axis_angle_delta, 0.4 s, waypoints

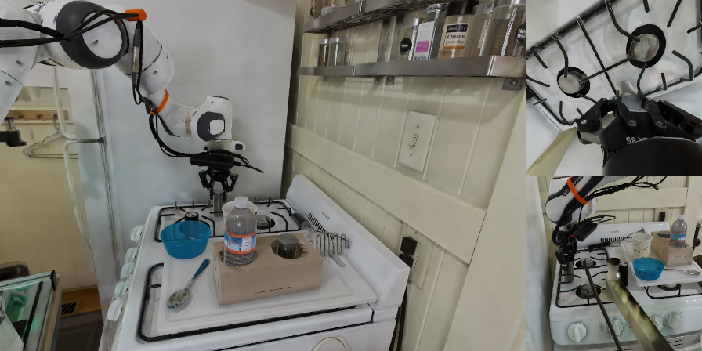R 572 363 75, 0 0 -100, -78 62 0, 43. Camera 258 -543 492, 45 83 -32, 89 -46 6

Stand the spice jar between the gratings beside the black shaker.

position: -0.3 -0.2 6.3; rotation: -0.91 0.42 -0.06 0.5; gripper: 0.4
